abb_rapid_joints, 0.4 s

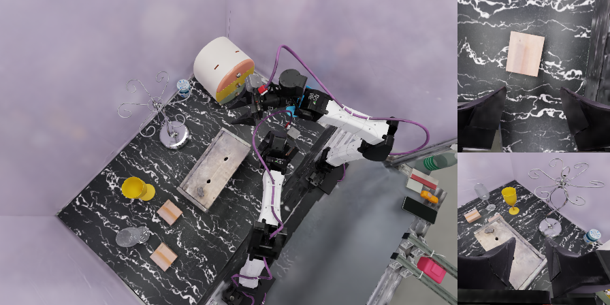R joints 15 80 83 -12 -33 -4, 391 -108 386, 67 73 -15, 74 -68 0, 49. L joints -64 126 104 -30 14 20, 215 -201 96, 5 -65 -75, -100 -4 -3, 88. Camera 207 161 1056, 16 -23 -96, -79 -62 1
T_ROB_R: MoveAbsJ [14.7,80.1,83.2,-12.1,-32.6,-4.1], vmax, fine, tool0;
T_ROB_R: g_MoveTo 48.8;
T_ROB_L: MoveAbsJ [-63.9,125.6,104.5,-29.9,14.0,19.8], vmax, fine, tool0;
T_ROB_L: g_MoveTo 87.5;

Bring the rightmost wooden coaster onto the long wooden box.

T_ROB_R: g_MoveTo 49.7;
T_ROB_L: MoveAbsJ [-63.2,138.7,122.5,-38.5,20.0,26.4], vmax, fine, tool0;
T_ROB_L: g_MoveTo 88.4;
